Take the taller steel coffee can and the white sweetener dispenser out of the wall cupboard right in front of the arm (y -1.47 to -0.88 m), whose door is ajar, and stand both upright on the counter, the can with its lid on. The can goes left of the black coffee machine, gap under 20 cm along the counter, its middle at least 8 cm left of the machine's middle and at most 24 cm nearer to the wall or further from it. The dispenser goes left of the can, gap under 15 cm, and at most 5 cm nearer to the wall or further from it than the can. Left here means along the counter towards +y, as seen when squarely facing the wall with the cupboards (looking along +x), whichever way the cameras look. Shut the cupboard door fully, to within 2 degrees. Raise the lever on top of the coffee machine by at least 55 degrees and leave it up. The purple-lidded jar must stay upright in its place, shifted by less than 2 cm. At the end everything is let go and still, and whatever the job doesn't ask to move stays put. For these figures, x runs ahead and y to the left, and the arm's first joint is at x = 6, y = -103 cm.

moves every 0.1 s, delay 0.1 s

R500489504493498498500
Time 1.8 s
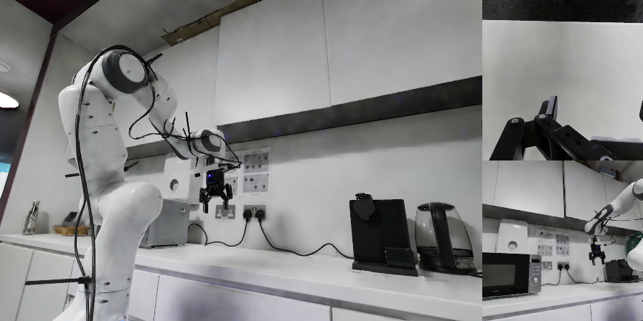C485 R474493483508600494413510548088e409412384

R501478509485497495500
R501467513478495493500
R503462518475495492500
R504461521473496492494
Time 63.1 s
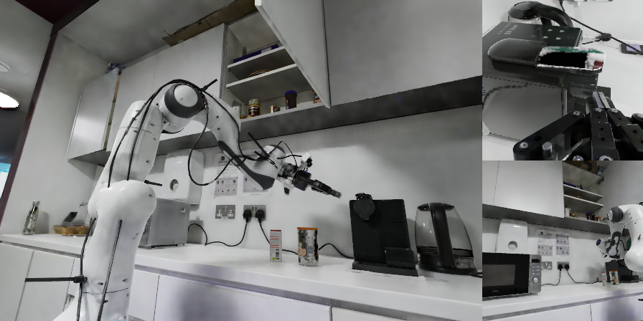C485 R592471468586542471468502405000e444414419

R508507505498497502500
R507507505498497502500
R507506505498497502500
R507505504498498501500
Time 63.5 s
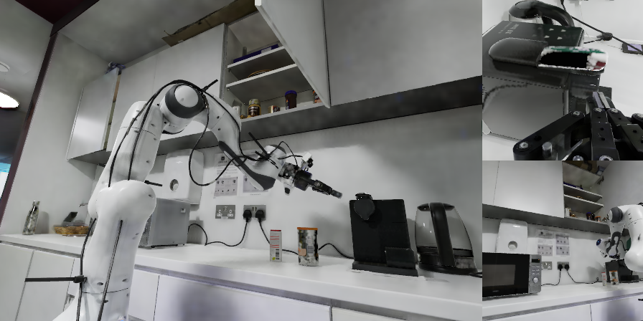C485 R592472468586543472469501405000e445415419

R505504503
R503502502
hold
hold
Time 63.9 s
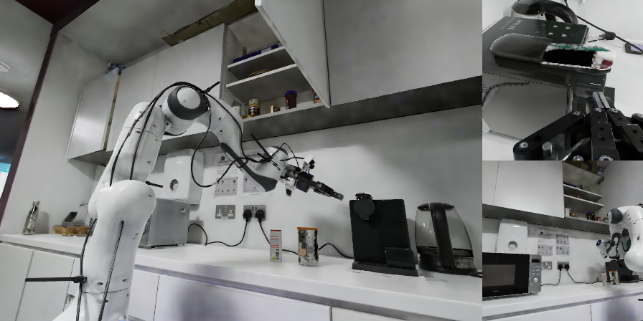C485 R594473469586543473470499405000e446415420

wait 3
R498500499
R498500499
R498500499
R498500499
R498500499
R507504497
R517507495500501499500
R523508493
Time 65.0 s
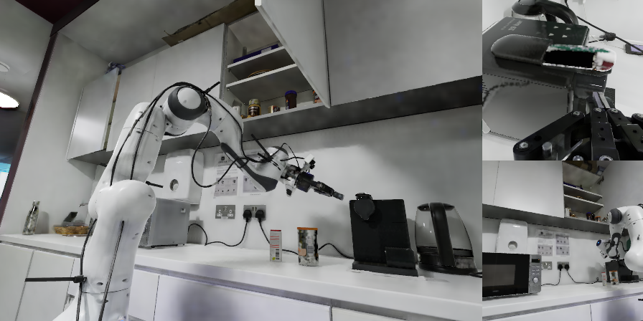C485 R594473469586543473470499405000e447416420

R527508493
R524506496
R521504498
R516502500
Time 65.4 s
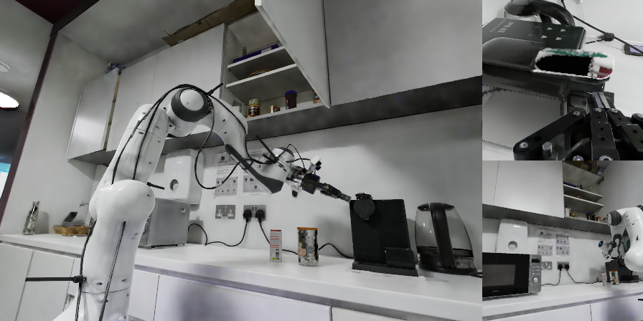C485 R600475465586543472469499405000e450417422

R513500501
R511499501
R510498501
R510496501
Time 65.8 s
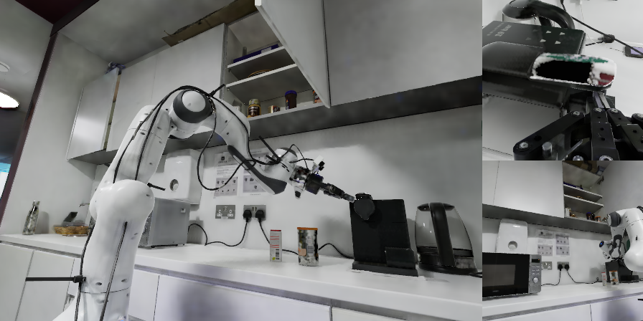C485 R602475464586543472469500405000e451418422

R510495501
R509491502
R509488502
R510480503
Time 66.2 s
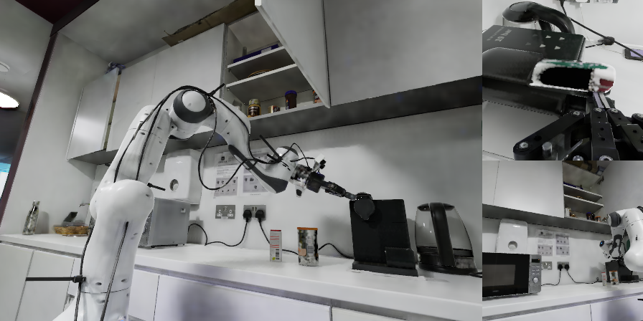C485 R603473464586543472469500405000e452418422

R511473503
R513469506
R515467509
R516471513
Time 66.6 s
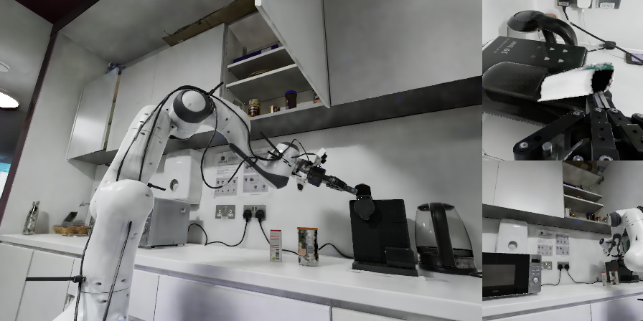C485 R605467465586543473470500405000e452418422

R516475517
R516482519
R516488520
R514493517
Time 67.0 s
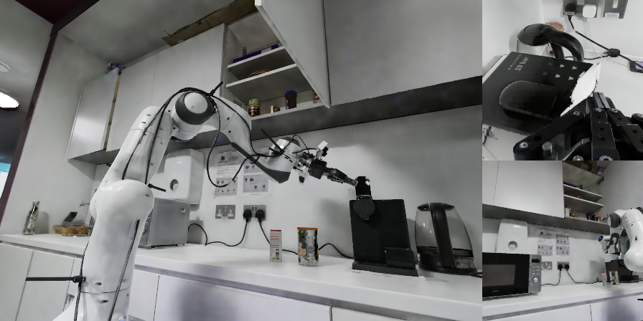C485 R608459469587543474471501404000e453419423

R512497513
R501495502
R491492493
R488492491
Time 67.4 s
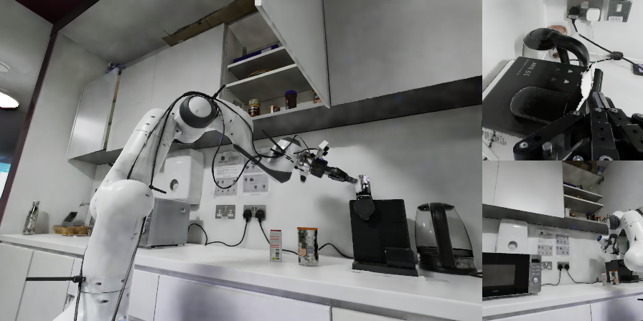C485 R610457472587542474471501404000e455420425

R475484482
R463478473
R465482476
R471488482
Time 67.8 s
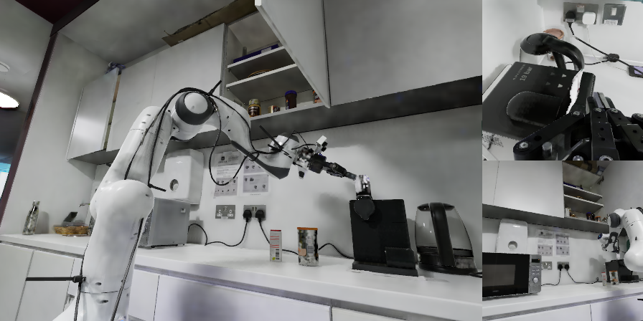C485 R607452468587542474470502405000e452418423

R479497490
R485504495497501501500
R489505497497501501500
R491504498497502500500
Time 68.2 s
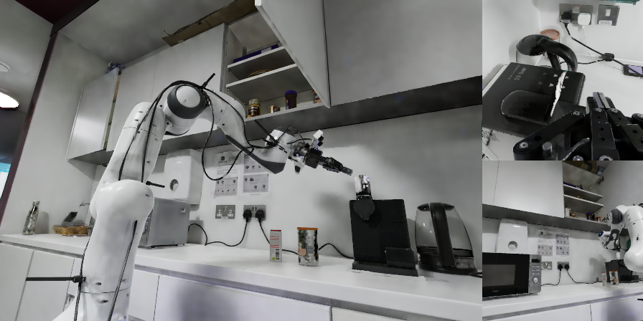C485 R602450465587543474471502404000e448416419

R492501498
R494498498
R497498499
R499498499
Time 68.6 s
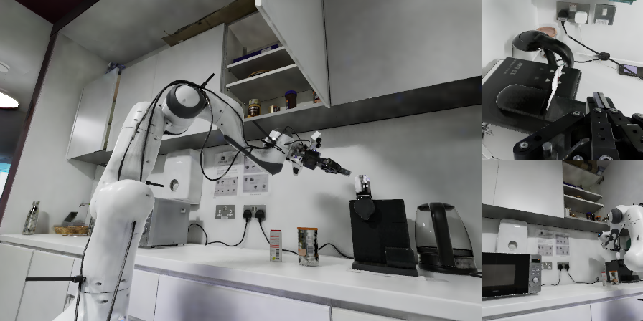C485 R600451465586542472470498405000e447415419

hold
hold
hold
hold
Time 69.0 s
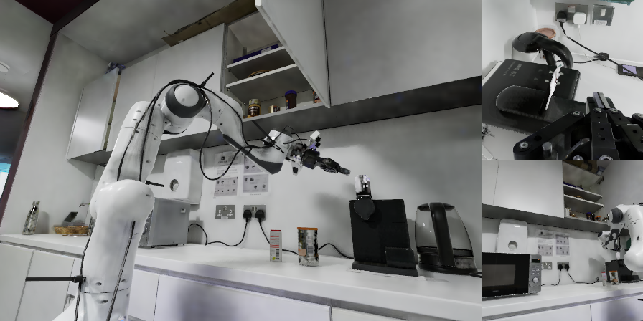C485 R600450464586542472469499405000e446415418

hold
hold
R494489496503500493514
R487478491507500485506
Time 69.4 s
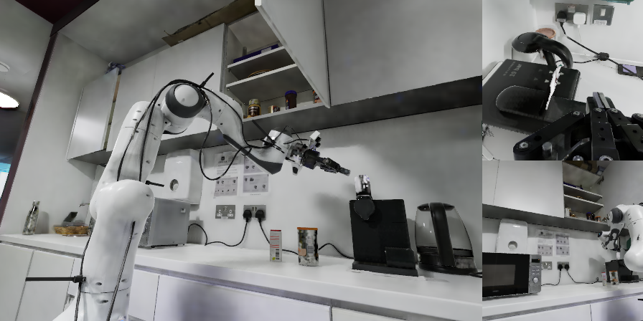C485 R600450464586541472469500405002e446415418

R479470487510500480509
R473466484512499478500
R470466482513498478511
R469467482513498478506
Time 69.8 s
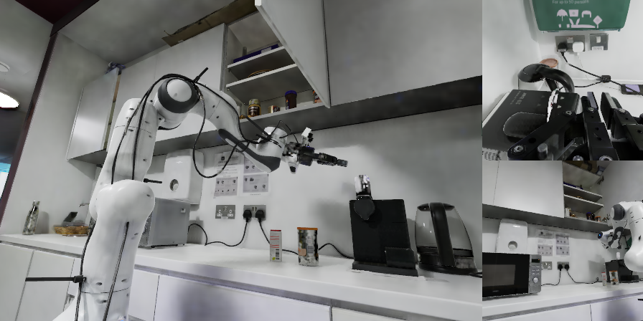C485 R596440462593524472469514406013e440412413

R469469481513498479511
R469469481513499478506
R469469481512500478510
R468468482512500478506
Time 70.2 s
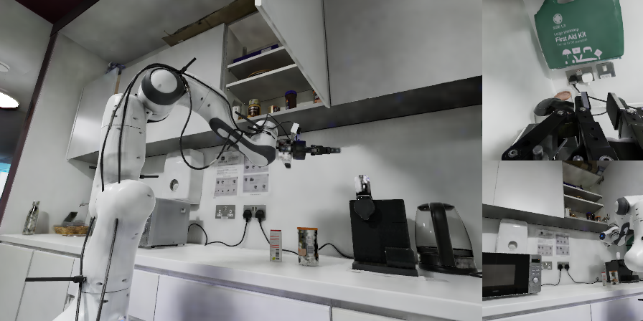C485 R589429457597503476476533409026e432410406

R469468483512500478511
R469468482512500477507
R470468482512500477510
R471468481511500477506
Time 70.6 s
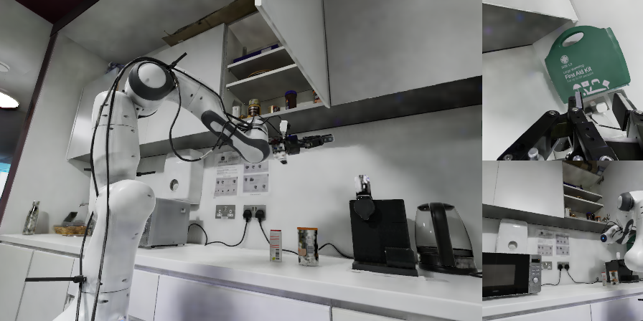C485 R580416451594479474488550414039e425409400

R471468482511500477510
R472468481511500477506
R472469482511501478510
R473469482511501478507
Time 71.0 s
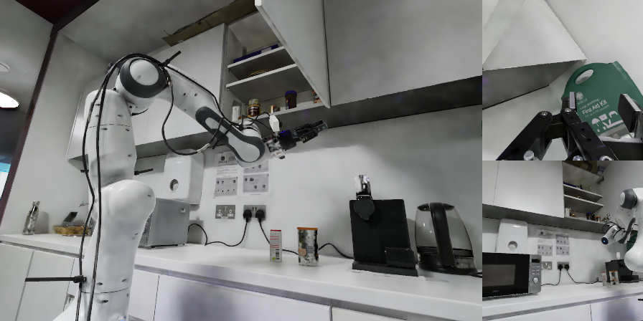C485 R573406447587461471500560420051e421409397

R474469482511501478511
R474470482511500478506
R475470482511500478510
R476470482511501478506
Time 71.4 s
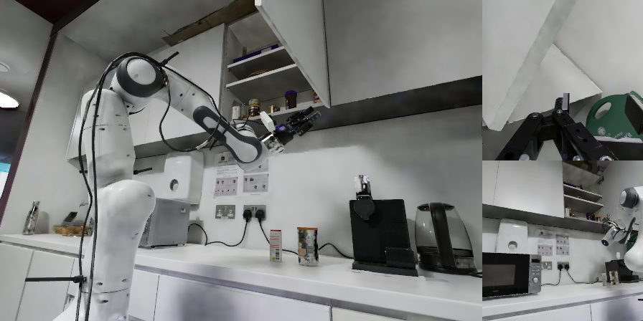C485 R563394441573442464519568430064e419409396

R477470482510501478511
R478470482510501478506
R479471483510502478511
R481471484510502478506
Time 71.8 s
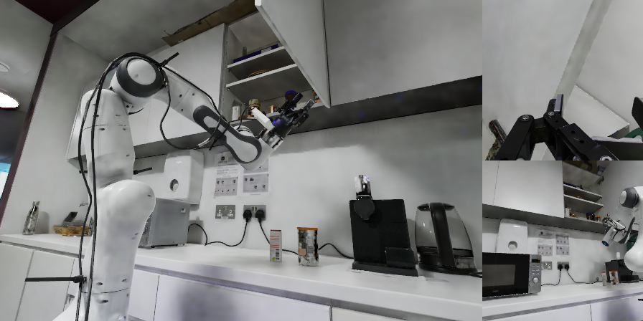C485 R555384436559432457535569437075e419409396

R483471485510502478513
R485469487510502479507
R495479492507502486506
R503489498504503493500
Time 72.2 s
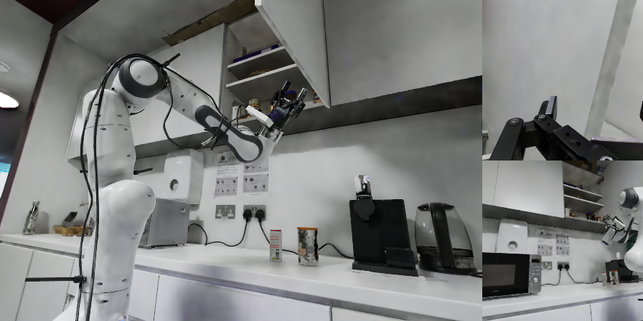C485 R546374431542425449551566445088e420409397

R509497501501503498500
R511501502
R512502502500503501500
R511502502500503502500
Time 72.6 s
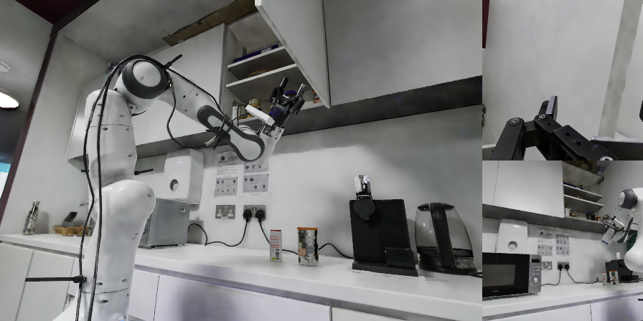C485 R545372430537424447555564446088e421409399

R510502501500503502500
R508502499500503502500
R505501497500502502500
R502501497
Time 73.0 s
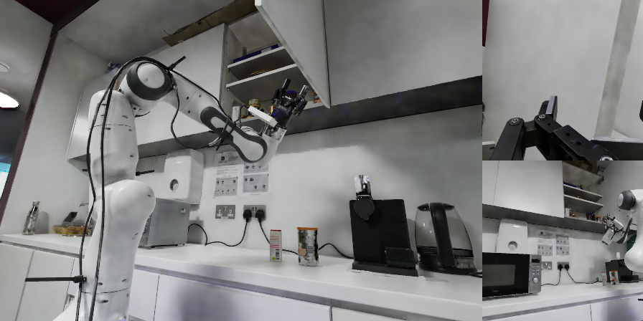C485 R547372432537423447554564446088e423409400

R500500497
R499500497
R500501498
hold
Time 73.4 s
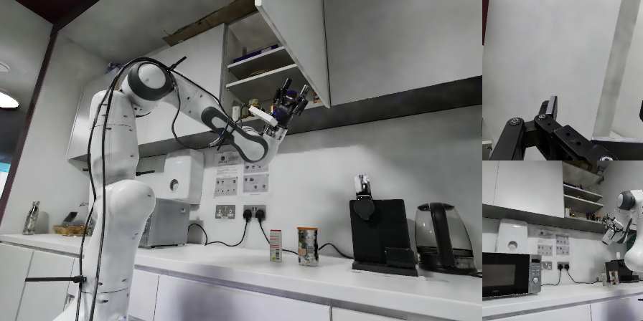C485 R547372431537424447553564445088e424409401

hold
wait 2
R504491493
R508482485
R513473479501499501500
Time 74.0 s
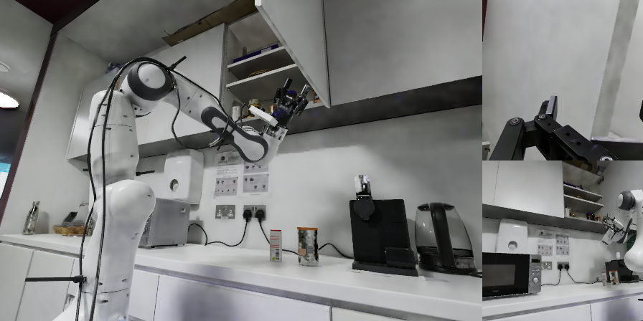C485 R548372430537424446553565445088e424409400

R515468475
R515468478500499501489
R515469481499499500489
R508481491497500500483
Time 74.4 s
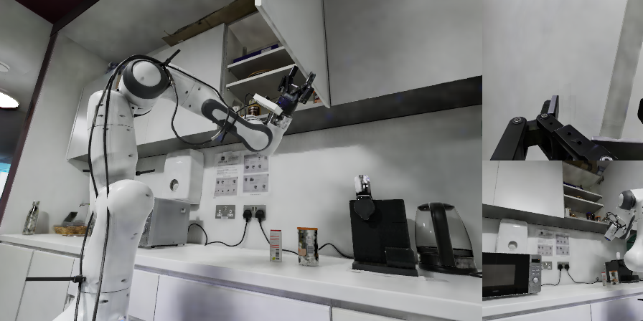C485 R552364422538426444552567447081e423409399

R502491499496500500491
R493498506495502502494
R487499508494504504500
R476499511492506506500
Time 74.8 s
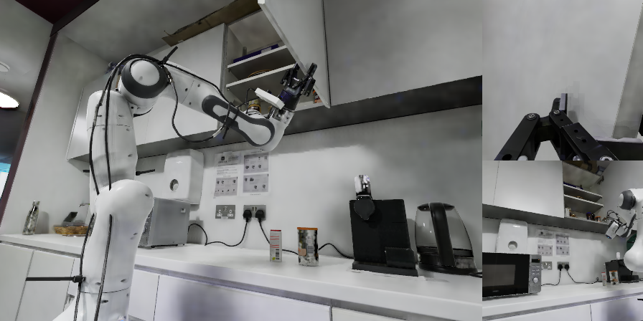C485 R552361420538427444550567446068e422409398

R466498514491508507500
R454498518490510508500
R446498519489513509500
R451497514491511507500
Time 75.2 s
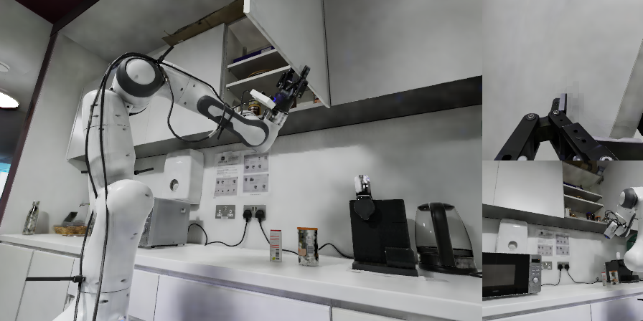C485 R546362426541426446537567436068e418409396

R450498514492512506500
R451500515492513507500
R456504514492513508500
R457507517492513509500
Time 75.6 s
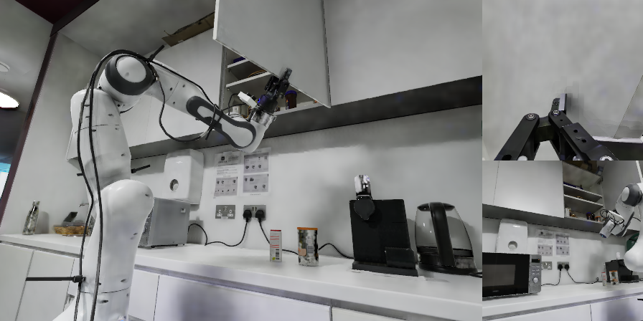C485 R534360431540424448526563427068e412410393

R458508519491514510500
R460508519492513510500
R463508520492512509500
R467508520492510508500
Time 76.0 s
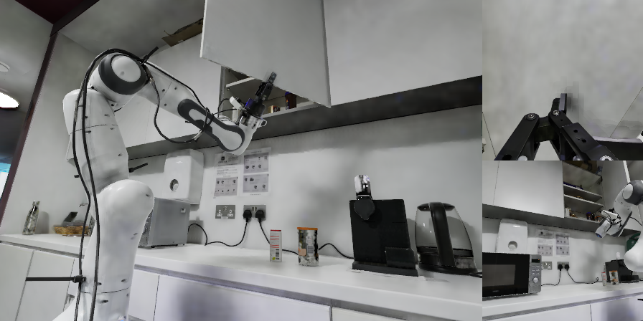C485 R524360439541424450509558419068e407411391

R469508521492510508495
R471508521492509508495
R470509525492510508491
R468508528492510508495
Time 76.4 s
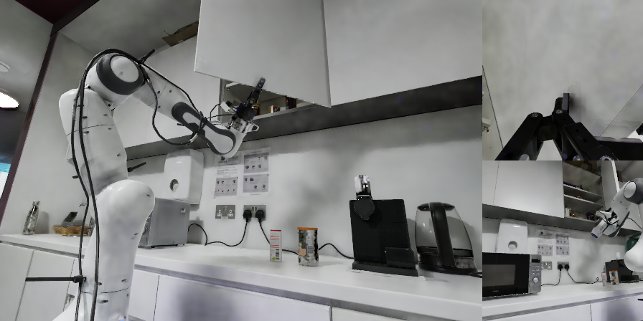C485 R516362447544423453496550414063e405411391

R467508532491510509500
R474504522494508506500e494501502
R476504525494507505494e497500505
R478505527494507505494
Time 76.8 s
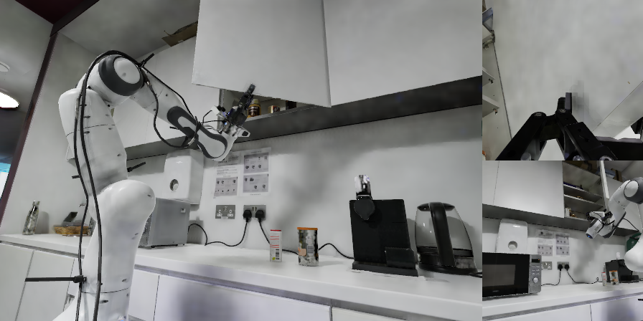C485 R508363457547423457485541410057e403412391

R478505533492508506495
R485504524495507504500
R487504529495507504493
R490503534495507504493
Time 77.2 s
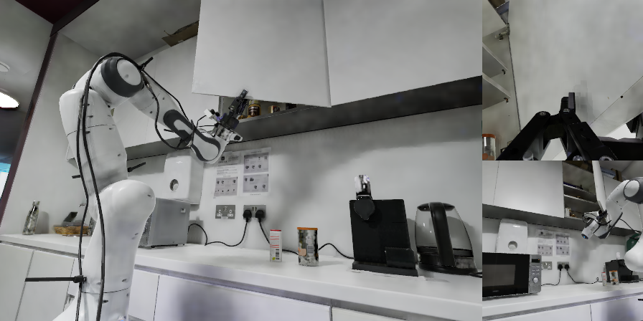C485 R501365466550422461478532408052e402412393

R489504541494507505494
R491503536496505503500
R492502538496505503494
R494502541496505504493
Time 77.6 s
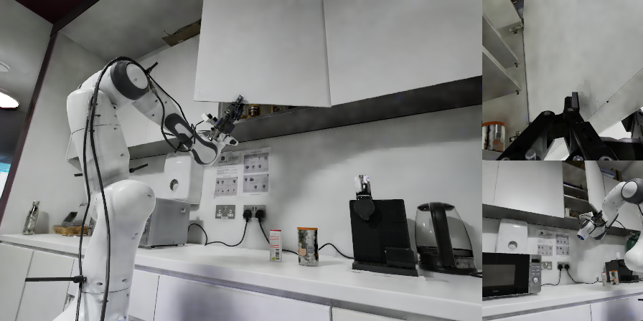C485 R497366478552422465471522407044e405411398

R493502545495505504494
R495502539496504503500
R496501540496504502500
R497500541496503502500
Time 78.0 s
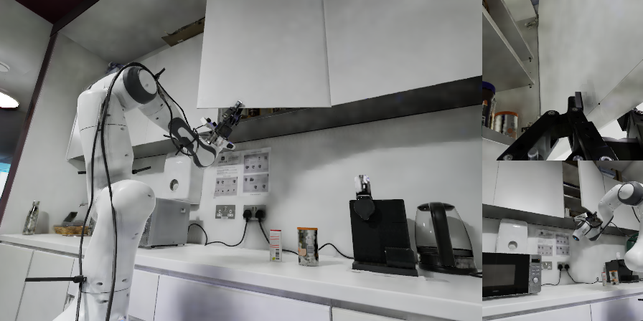C485 R495367488554422468467515407039e408410402

R498499543495503501494
R498499546494503501494
R499499551493503500491
R500498554493503501495
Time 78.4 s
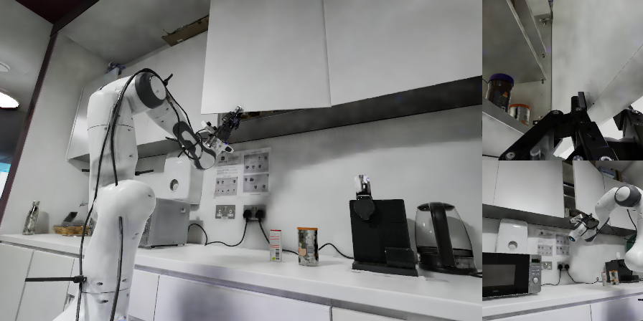C485 R495368501557423473464506407031e414410409

R503498556493503501500
R503498544495502500500
R506500543495501500500
R507501542495501500500
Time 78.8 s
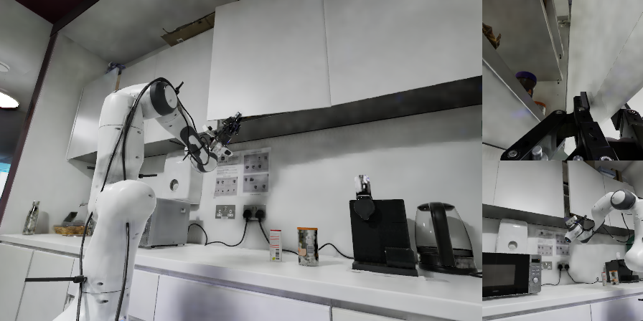C485 R496368513559422477462498408027e420410416

R507501542495501500500
R505500533496500499500
R506499530497500499514
R505499527497500499514
